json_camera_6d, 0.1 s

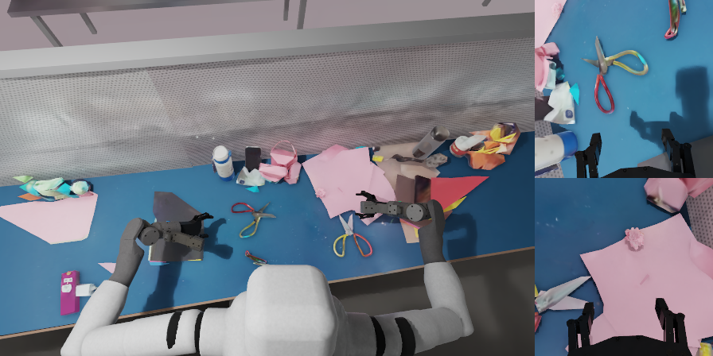R 369 107 1185, -55 -3 83, 4 -100 -2, 72. L -231 189 1142, 64 6 76, -27 95 16, 72. Camera 1256, 1 -40 -92
{"right": {"position": [0.369, 0.107, 1.185], "rotation": [-0.833, -0.021, -0.553, 0.036, -0.999, -0.015], "gripper": 0.072}, "left": {"position": [-0.231, 0.189, 1.142], "rotation": [0.716, 0.308, -0.626, -0.272, 0.950, 0.156], "gripper": 0.072}}

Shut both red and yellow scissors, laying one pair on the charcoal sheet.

{"right": {"position": [0.369, 0.107, 1.187], "rotation": [-0.833, 0.043, -0.552, -0.035, -0.999, -0.025], "gripper": 0.072}, "left": {"position": [-0.221, 0.184, 1.146], "rotation": [0.687, 0.374, -0.624, -0.344, 0.923, 0.174], "gripper": 0.072}}
